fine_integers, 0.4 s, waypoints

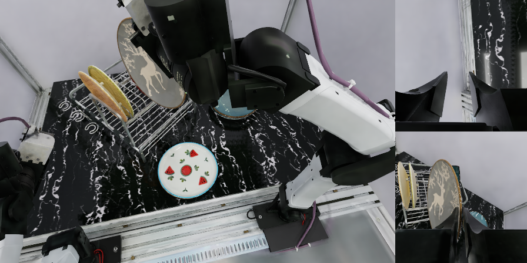R 241 -10 488, 95 28 -13, 31 -85 43, 5. L 186 412 200, 72 43 -54, -7 -74 -67, 36. Camera -120 2 716, 56 -11 -82, -20 -98 0
24087,-1042,48826,21328,8136,20018,482,18595,41203,19957,-22616,4503,-9360,3553

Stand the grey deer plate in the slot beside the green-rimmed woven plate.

34338,7069,46676,21176,7769,20252,0,18603,41185,19959,-22628,4519,-9376,3556
